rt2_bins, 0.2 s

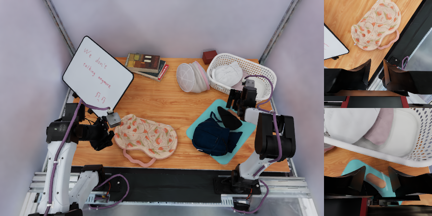R 411 -367 41, 77 -16 -62, -20 -98 0, 76. L 136 240 190, 32 -55 -77, -86 -51 1, 37. Camera -172 12 955, 51 2 -86, 2 -100 -1

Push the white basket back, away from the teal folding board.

0 128 128 128 128 129 128 23 128 128 128 128 128 128 141
